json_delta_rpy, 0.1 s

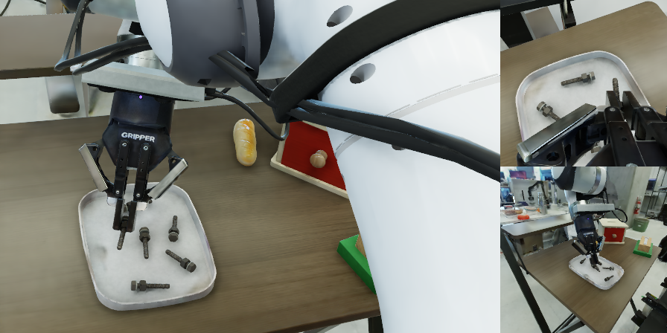R 544 163 62, -65 15 -75, 23 97 0, 13. Camera -97 213 690, 74 -22 -63, -17 -98 15

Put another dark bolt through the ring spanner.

{"arm": {"position": {"x": 0.5, "y": -15.6, "z": 8.6}, "rotation": {"roll": -0.4, "pitch": -3.1, "yaw": 1.3}, "grip": 0.00}}
